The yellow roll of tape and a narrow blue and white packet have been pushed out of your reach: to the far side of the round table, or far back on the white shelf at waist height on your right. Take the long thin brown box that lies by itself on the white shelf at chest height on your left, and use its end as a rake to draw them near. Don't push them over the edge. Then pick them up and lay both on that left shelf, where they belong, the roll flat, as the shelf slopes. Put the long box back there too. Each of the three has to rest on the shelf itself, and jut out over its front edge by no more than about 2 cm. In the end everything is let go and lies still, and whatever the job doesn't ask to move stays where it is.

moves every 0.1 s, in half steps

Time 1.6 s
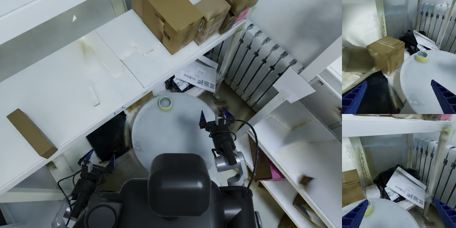C570 R551764353483524596598499518104e577758223 L418771302523529593597499476103e404705185

L514458481509510500500
L528414464518522501500
L533396466520528500500
L534394477519528498500
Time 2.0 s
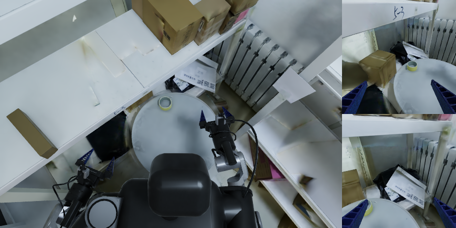C570 R551764353483524596598499518104e577758223 L424754297537518591592502462103e403694184

L535392489520528496500
L535392500520528496500
L530390513521526498500
L527390523519524498500
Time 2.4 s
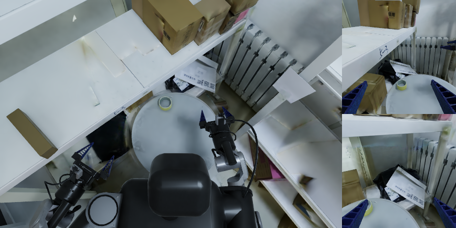C570 R551764353483524596598499518104e577758223 L430731298554504584584507446103e401685187

L521392533520520500500
L515394539522516501500
L504394549523508503500
L495396554522500506500
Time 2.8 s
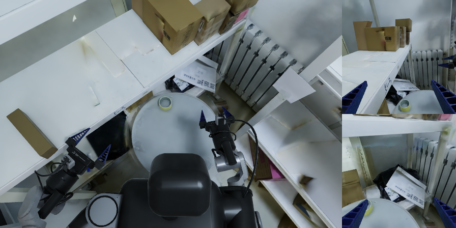C570 R551764353483524596598499518104e577758223 L431710307560492579579516441103e397684191

L479402557520490507500
L468406557519486505500
L452416560516478502500
L437424562513472501500
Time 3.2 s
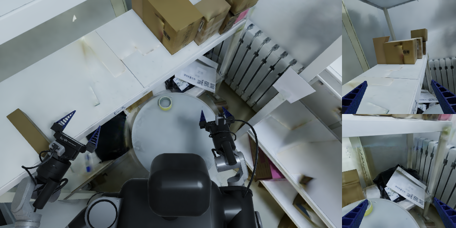C570 R551764353483524596598499518104e577758223 L423692319550484585586524455103e394689193

L437446551506472499500
L441462541502474499500
L444472537499476498500
L442482536496474495500
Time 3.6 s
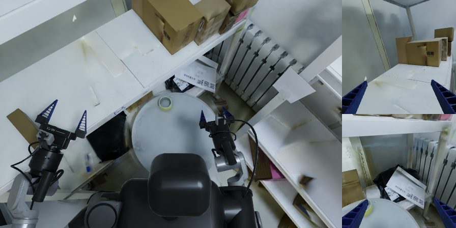C570 R551764353483524596598499518104e577758223 L412685327534483592592524470103e392692195

L437492536491472495500
L455496526492480497500
L456504525489480496500
L441514530484474494500
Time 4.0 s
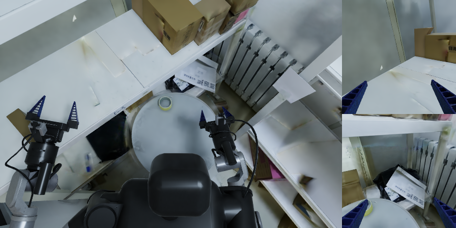C570 R551764353483524596598499518104e577758223 L399686334514491599598518488103e390694198

L460508519489482496500
L463510516489482494500
L450522521483474490500
L450524521479472492500
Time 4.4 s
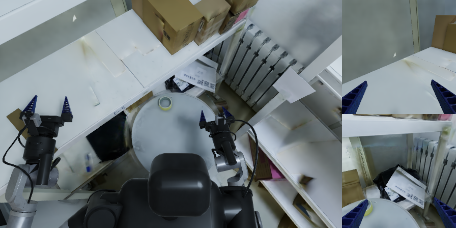C570 R551764353483524596598499518104e577758223 L388690338496502600599512503103e386693202

L455522517479472492500
L456520510481470491500
L459516507483470492500
L465508500485470491500
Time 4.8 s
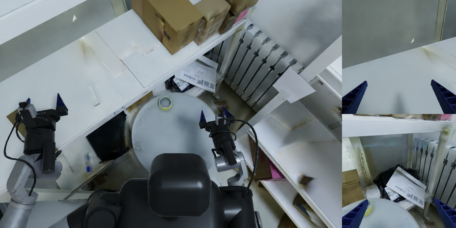C570 R551764353483524596598499518104e577758223 L378694340475517595597507525103e383689210

L468502496485468491500
L469496489487468490500
L471492484489468490500
L468488472491466489500
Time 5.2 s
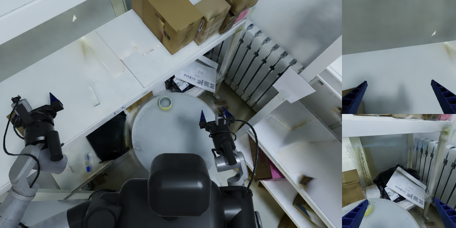C570 R551764353483524596598499518104e577758223 L372694338457527586590504544103e380684217

L472486464491466489500
L472490451486468488500
L475494441484470487500
L480500434481476486500
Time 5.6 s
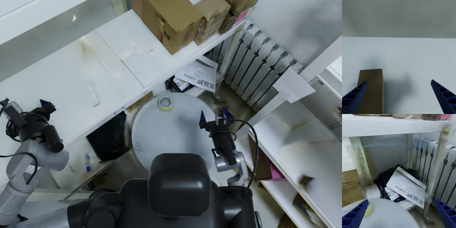C570 R551764353483524596598499518104e577758223 L366694326440542568576502565103e379680223

L489504439481484486500
L491504449484490489500
L495504459488494492500
L496506467490496491500
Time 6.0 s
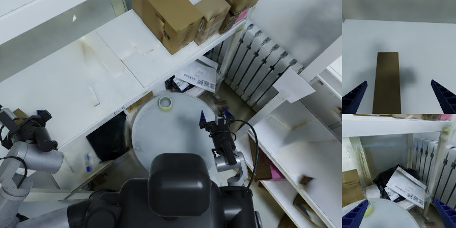C570 R551764353483524596598499518104e577758223 L365695316439553559572505569103e379679223

L499504472491498493500
L499502477493500494500
L499502483496500495500
L498502486497498497500
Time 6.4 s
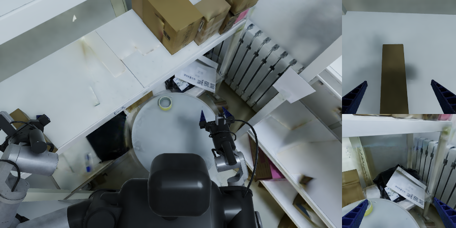C570 R551764353483524596598499518104e577758223 L365697311442559556572506569103e379680222

L499502487497498497500
L500502489
L498502490497500497500
L500502489
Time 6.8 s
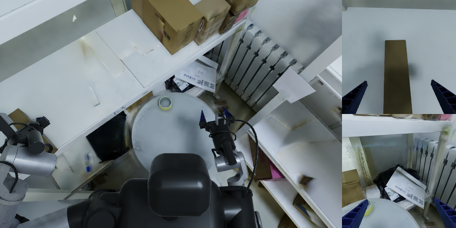C570 R551764353483524596598499518104e577758223 L365697309442562554572506569103e379680221

L500500489497498497500
L499500494
hold
hold
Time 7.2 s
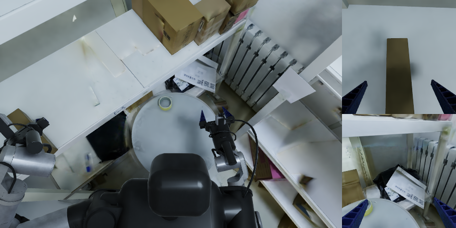C570 R551764353483524596598499518104e577758223 L365697308443563553571506570103e379680222

hold
L490522507497500497486
L480544515492498492486
L475552513492496491491
L479542511492498492500
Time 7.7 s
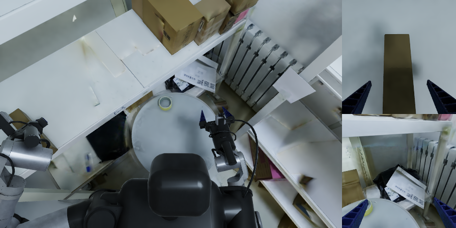C570 R551764353483524596598499518104e577758223 L362705311445568549571506570090e379680222

L482534510493498494500
L490520507
L492516506
L492516506498498496500
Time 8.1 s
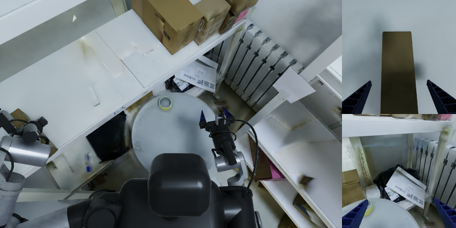C570 R551764353483524596598499518104e577758223 L360709312446570547571506571090e379680223

L491518504
L493514505
L494512502497500499500e504488498
L494510502e504486498
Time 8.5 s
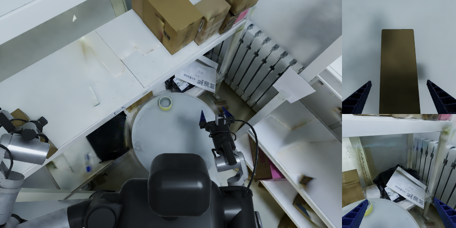C570 R551764353483524596598499518104e577758223 L358712313447571546570506571090e380679223

L494510502497498499500
L495510504
L494508502499498498500
L496506502
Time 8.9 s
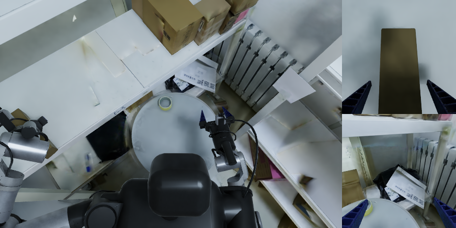C570 R551764353483524596598499518104e577758223 L358713313447572545570507571090e380678223

hold
hold
hold
hold
L500500500500500500460
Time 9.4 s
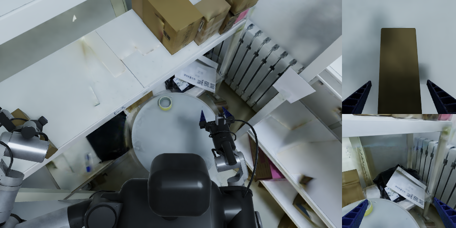C570 R551764353483524596598499518104e577758223 L358714313448572545570506572084e380678223

L500500500500500500460
L500500500500500500460
L500500500500500500460
L500500500500500500460
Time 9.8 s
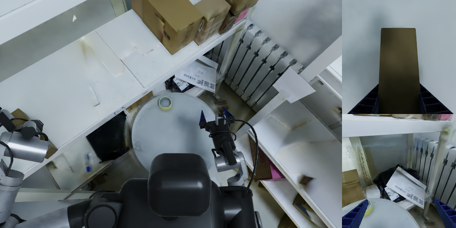C570 R551764353483524596598499518104e577758223 L358714313448572545570506571050e380678223

L500500500500500500460
L500500500500500500460
L500500500500500500460
L503482497
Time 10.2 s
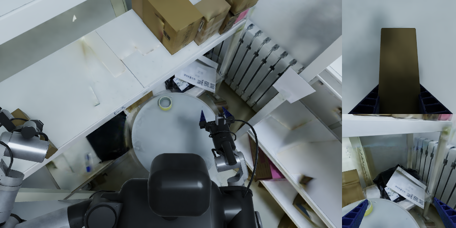C570 R551764353483524596598499518104e577758223 L358713313448573544570507572049e380678223

L506466493
L508454494
L510454493
L506470498
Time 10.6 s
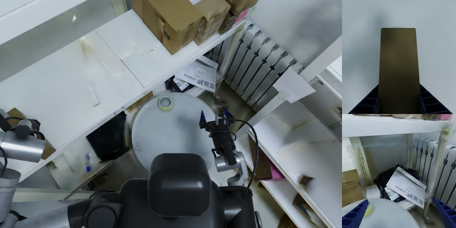C570 R551764353483524596598499518104e577758223 L359706312447573544569507572049e380677225

L501488502
hold
hold
hold
R500500500500500500486 L526488491508512492490
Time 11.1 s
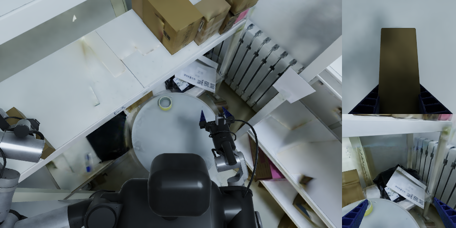C570 R551764353483524596598499518101e577758223 L360705311449573546571505570049e380678224

R500500500500500500486 L552480484516524482490
R500500500500500500492 L560476478522526480490
L560480478523524482490
L561486476523524482490
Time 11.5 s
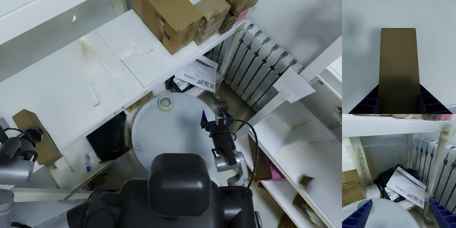C570 R551764353483524596598499518091e577758223 L372702307470572563581485556049e381686213

L563492475522524480490
Re514496503 L566498476519524479490
Re516494502 L567502478519524479490
L566508482519524479490
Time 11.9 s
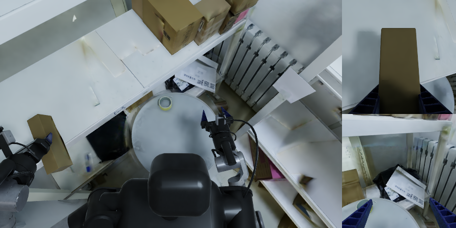C570 R551764353483524596598499518091e578758223 L386702302493565576586466538049e385699205

L568512486519526479490
L571514493516526478490
L571516498516526478490
L572518506516526478490
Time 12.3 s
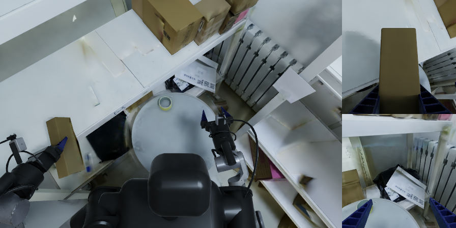C570 R551764353483524596598499518091e579758223 L400705301517555582584449517049e388713203

L574516509515526478490
L547510508508518488490
L546510511508518488490
L560512518511522484490
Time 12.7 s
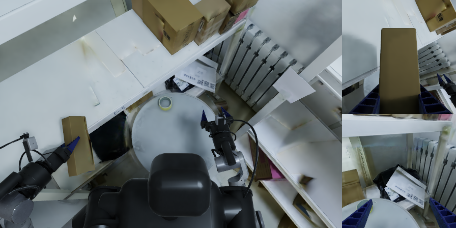C570 R551764353483524596598499518091e579758223 L411708303535546582579439500049e390722205

L551512513507518486490
L552512515506518489490
L562516521508522488490
Re512496502 L564518522508522488490
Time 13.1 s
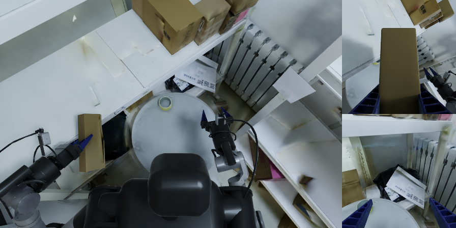C570 R551764353483524596598499518091e579758223 L423711307550538578573433486049e391728209

Re512496502 L562518523504520489490
L565522524503520492490
L569524524503522492490
L548516514502514495490
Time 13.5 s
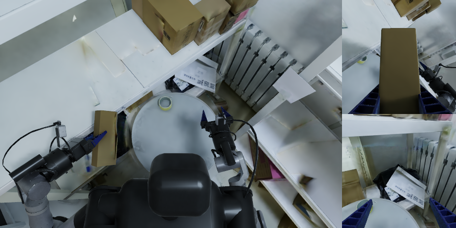C570 R551764353483524596598499518091e580757224 L435715311562533571566429476049e391732215

L545518513501512497490
L555526517501516497490
L566532517498520496490
L544520511499512498490
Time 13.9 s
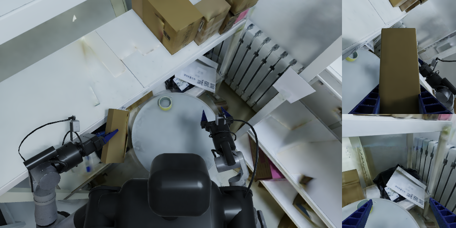C570 R551764353483524596598499518091e580757224 L445720315569532565562428469049e390734219

L544524507498512501490
L554534509498514501490
L565540509496516500490
L544526505498510501490
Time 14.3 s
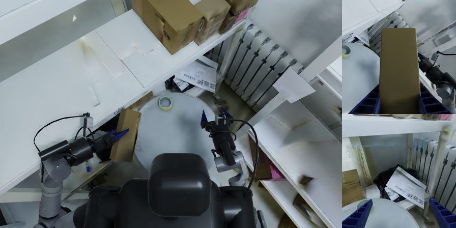C570 R551764353483524596598499518091e580757224 L454727317574534558560428466049e389735224

L540528502496510502490
L549540503495510504490
L557548501493514505490
L540530498494510502490
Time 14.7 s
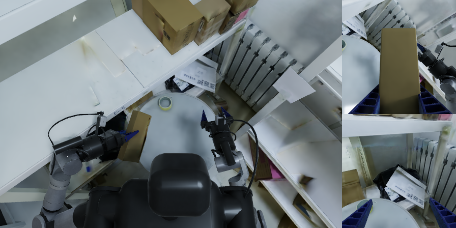C570 R551764353483524596598499518091e580757224 L463735318577538551560428464049e388735229

L534532498494508502490e490490517
L540546498492508506490
L550558494490510507490
L535534496493506505490
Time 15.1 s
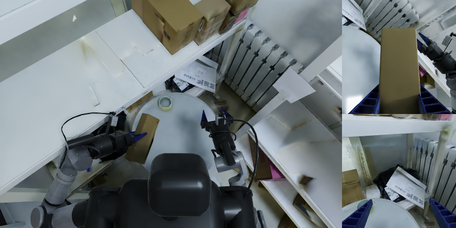C570 R551764353483524596598499518091e580757224 L471744317578544545561429465049e387734234

L529536496492504506490
L533550496491506508490
L542562491486508508490
L526538495492504506490
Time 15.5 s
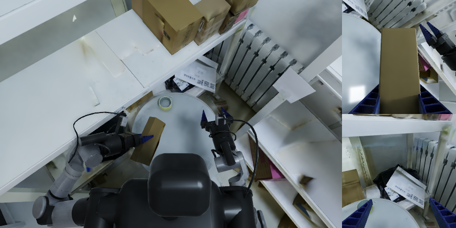C570 R551764353483524596598499518091e580757224 L477754317576552539564430468049e387734241

L523542497488502507490
L524558500483500512490
L530568498482500514490
L521540498491500508490
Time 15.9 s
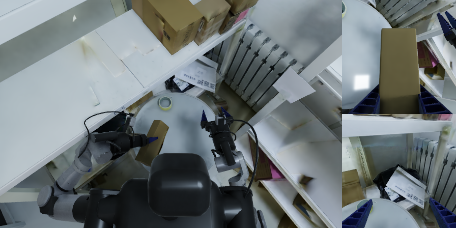C570 R551764353483524596598499518091e580757224 L481765317571562534570433476049e389736248

L519540503488496507490
L516556513480490513490
L519550509481494512490
R485510485497492499500 L518548516482490514490
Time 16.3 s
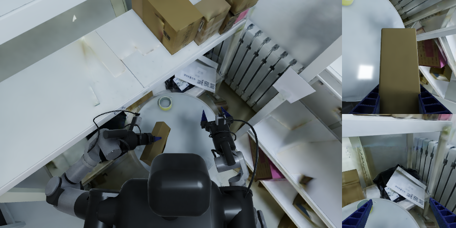C570 R550764353482524595598499519091e581757223 L483776319563572529577437488049e394740257

R469518470494486496500 L516558526479482518490
R465524459491484495500 L518554531477480518490
R463524459490484498500 L519548533477478518490
R463524459490482498500 L520540537479476518490
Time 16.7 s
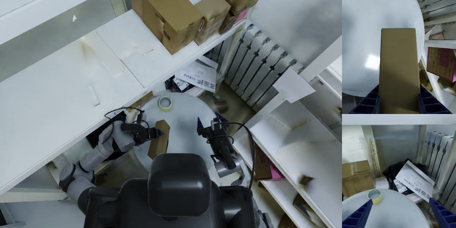C570 R543768345472529591595498530091e586753221 L486787325548584526585448511049e404743269

R463524459492482497500 L520536535481476517490
R465524460492484497500 L520532535483474516490
R465524459492484497500 L520528535482474519490
R463522459491482495500 L521524533483474521490
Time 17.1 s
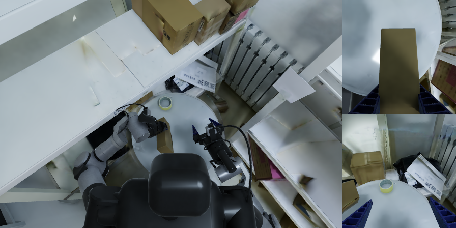C570 R536773338462535586591498541091e592749219 L489794332531592522586463534049e417744281

R463524459491482495500 L519522533485474520490
R464524461492484497500 L519524529485474520490e562474554
R463522459492484497500 L517522530487474521490e562468554
R463522459492482497500 L515522529489476524490
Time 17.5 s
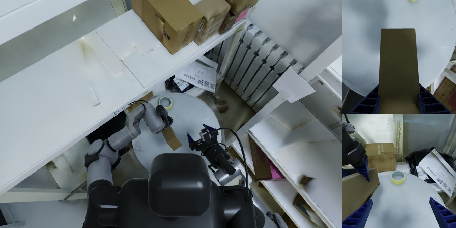C570 R529777330453541578585498552091e596746219 L493799339513598516582480554049e431740292

R463524459492482497500 L509524526490476526490
R464522461492482497500 L500528526490476528490
R463522459492482497500 L492530527491476530490e574456535
R462524467492484497500 L494518516495486518490e540462526
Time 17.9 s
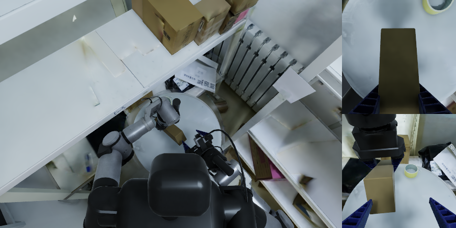C570 R522781323446545571579499562091e600744221 L493804343494599510574497567049e445734298

R458526473492486497500 L497502508501496506490
R461528495495490498500
R462530512497494499500
R468528522 Le491482510
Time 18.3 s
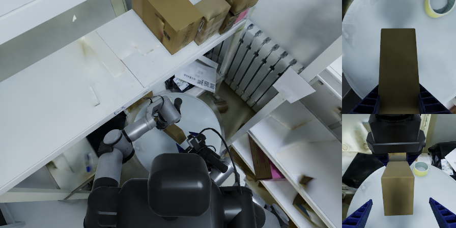C570 R513787321441549565574500567091e597748227 L492805344492599510573500568049e446732299

R475522522 Le490480513
R483518521 L500498504
R490512511
R493510509
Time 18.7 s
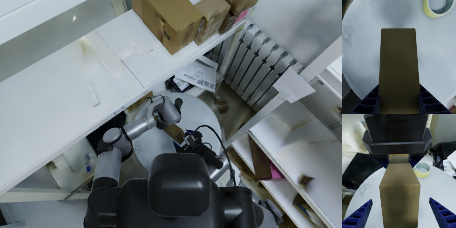C570 R510790325441549564574500567091e594751230 L493804344491599510573499568048e445730301

R491510510
R491510510 Le491480510
R492508508 Le491480510
R493506505 L495498504
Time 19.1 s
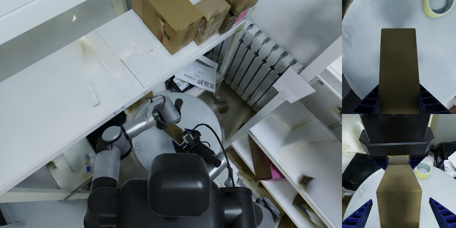C570 R508792327441549564574500567091e592753232 L493804344491599511573499568048e444728302

R493506505
R494506507
R494508507
R495506504
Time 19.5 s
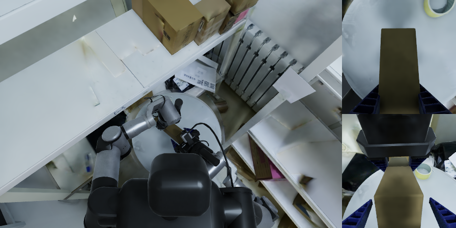C570 R507793328441549564574500567091e591754233 L492804344491599510573499568048e444727302

hold
Le496488506
Le496490506
hold
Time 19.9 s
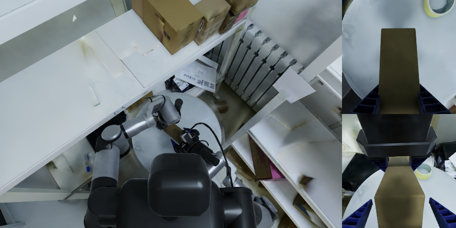C570 R507793328441549564574500568091e590754233 L492804344491599510573499568048e444726302

hold
hold
hold
hold
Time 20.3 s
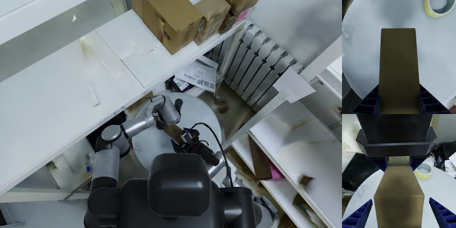C570 R507793328441549564574500568091e590754233 L492804344491599510573499568048e444726302

hold
hold
hold
R501498497500500500460
R501496493500500500460
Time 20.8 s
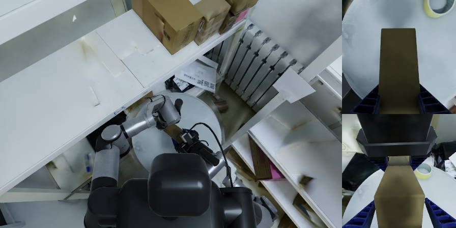C570 R507793328441549564574500568067e590754233 L492804344491599510573499568048e444726302

R499496494500500500460
R501500497500500500460
R502500499500500500460
R501500497500500500460
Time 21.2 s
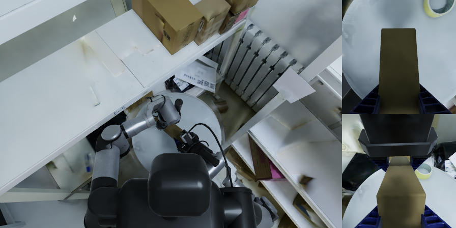C570 R507792327441549564574500568050e590754233 L492804344491599510573499568048e444726302

R501500497500500500460
R502500499500500500460
L500500500500500500537
L498500501500500500537
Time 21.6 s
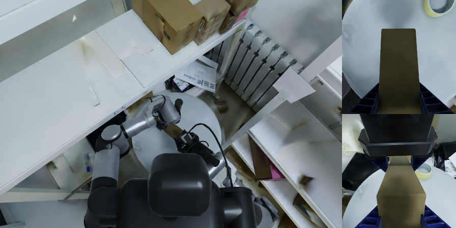C570 R507792327441549564574500568049e591754233 L493804344492599510573499568053e444726302

L498500501500500500531
L500500500500500500512
hold
hold
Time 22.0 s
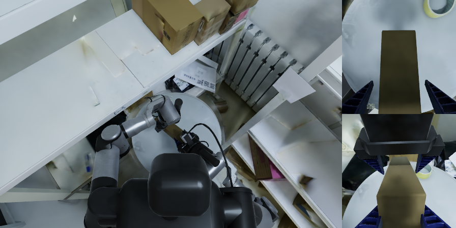C570 R507793327441549564574500568049e590754233 L492804344491599510573499568084e444726303

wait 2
R500512500493500494490 L502488499
R500526500486500487490 L500474500
R496530502482500484490 L472474506501494506500
R496530502483500486490 L441482510500486515500
